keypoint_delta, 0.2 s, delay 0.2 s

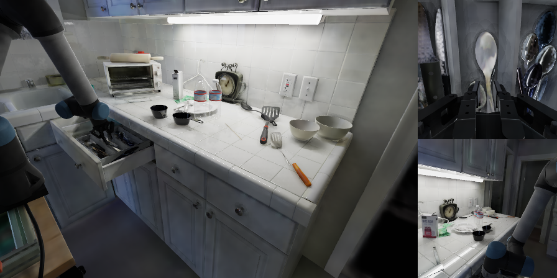R -553 544 1003, 11 99 13, 64 -17 75, 21. Camera 620, 1 47 88, 100 -2 0

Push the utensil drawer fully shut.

R498476497
